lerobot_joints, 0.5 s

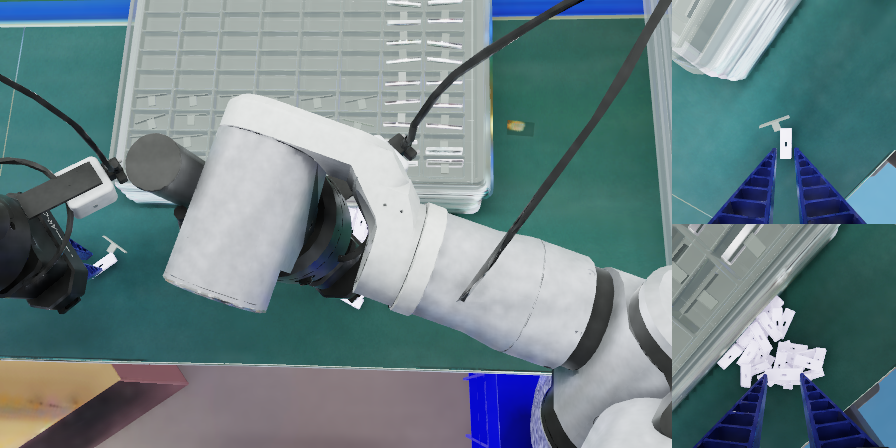R joints -49 -42 52 -116 -48 103 27, 310 -144 47, 14 -14 -98, -71 -70 0, 35. L joints -60 58 -73 -120 58 69 62, 302 121 27, 13 -17 -98, -79 -61 0, 20. Camera 171 -204 715, 25 9 -97, 3 -100 -8
{"right_j1.pos": -49.5, "right_j2.pos": -41.6, "right_j3.pos": 52.1, "right_j4.pos": -116.4, "right_j5.pos": -48.5, "right_j6.pos": 102.5, "right_j7.pos": 27.1, "right_grip.pos": 33, "left_j1.pos": -60.2, "left_j2.pos": 58.0, "left_j3.pos": -73.2, "left_j4.pos": -119.7, "left_j5.pos": 58.1, "left_j6.pos": 68.8, "left_j7.pos": 61.7, "left_grip.pos": 19}

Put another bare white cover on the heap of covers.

{"right_j1.pos": -50.1, "right_j2.pos": -42.2, "right_j3.pos": 53.1, "right_j4.pos": -115.8, "right_j5.pos": -48.5, "right_j6.pos": 101.5, "right_j7.pos": 27.2, "right_grip.pos": 28, "left_j1.pos": -59.9, "left_j2.pos": 57.6, "left_j3.pos": -73.6, "left_j4.pos": -119.2, "left_j5.pos": 57.5, "left_j6.pos": 68.4, "left_j7.pos": 62.1, "left_grip.pos": 18}
